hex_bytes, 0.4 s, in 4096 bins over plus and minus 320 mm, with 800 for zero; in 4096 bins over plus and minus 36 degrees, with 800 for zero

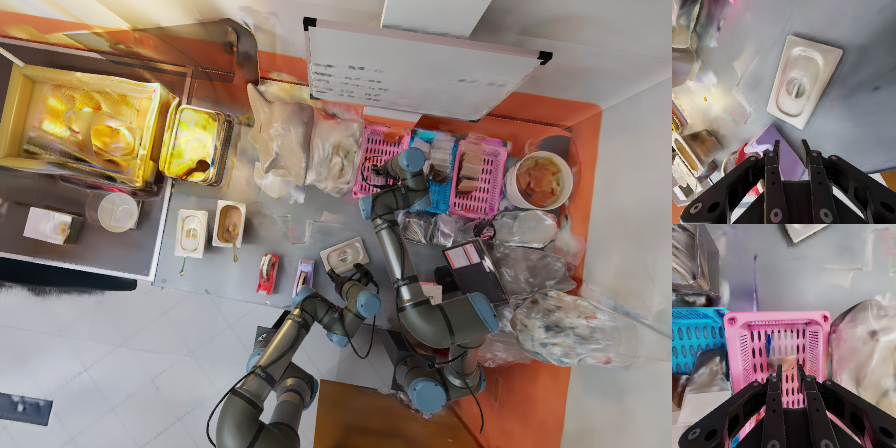R 177 1329 264, -19 98 2, -97 -19 16, 24. L -9 1332 -129, -34 92 18, 63 37 -68, 35. Camera 1449, 0 100 6, 100 0 0

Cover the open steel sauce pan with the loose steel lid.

800800800800800800B898FC8AC88AAB69F89BF972
